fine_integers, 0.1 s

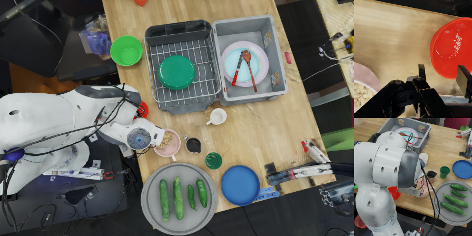R 317 78 122, -8 31 -95, -22 92 32, 42. Camera 442 -86 1114, 3 15 -99, 98 -18 0
31725,7789,12214,3583,-30378,-4928,4179

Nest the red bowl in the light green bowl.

31208,8251,9564,3670,-30364,-4852,4215
